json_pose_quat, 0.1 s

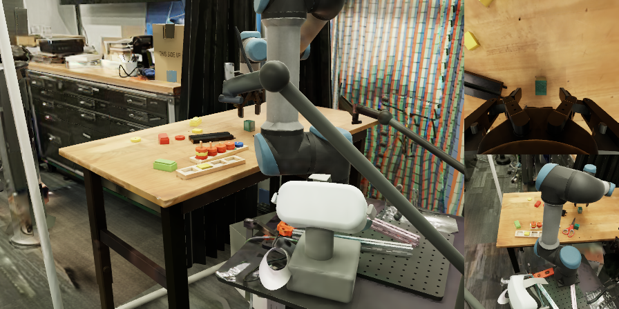R 440 -250 67, 0 1 -100, -24 -97 -1, 77. Camera -432 1044 429, 56 -76 -32, -80 -59 0
{"arm": {"position": [0.440, -0.250, 0.067], "rotation": [0.003, -0.993, 0.119, 0.001], "gripper": 0.077}}

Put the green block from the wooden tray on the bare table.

{"arm": {"position": [0.440, -0.250, 0.112], "rotation": [0.002, -0.993, 0.119, 0.001], "gripper": 0.084}}
